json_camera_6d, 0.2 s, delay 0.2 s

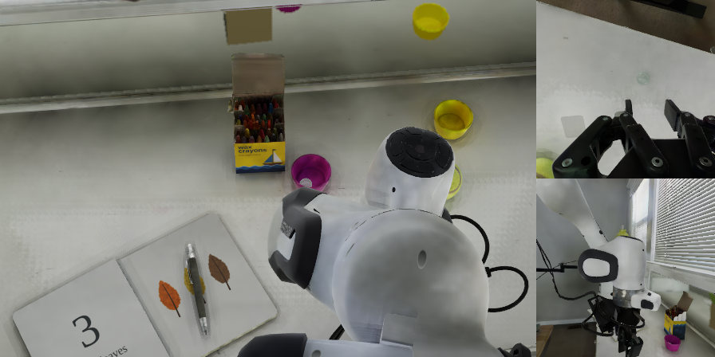R 136 145 1183, -4 50 86, -94 27 -21, 45. Camera 1149, 0 -49 -87
{"arm": {"position": [0.136, 0.145, 1.183], "rotation": [0.337, 0.821, -0.461, -0.940, 0.271, -0.206], "gripper": 0.045}}

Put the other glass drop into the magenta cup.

{"arm": {"position": [0.144, 0.170, 1.177], "rotation": [0.386, 0.799, -0.461, -0.922, 0.335, -0.192], "gripper": 0.044}}
